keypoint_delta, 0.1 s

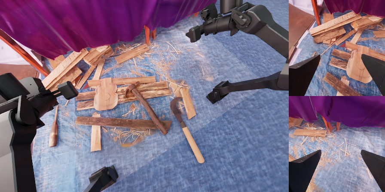R 266 396 534, -42 65 63, 82 -2 57, 86. L -369 405 170, -33 71 62, 88 0 47, 86. Camera 666, 0 93 36, 100 0 0

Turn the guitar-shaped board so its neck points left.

R500500500 L501515558521514484514514497
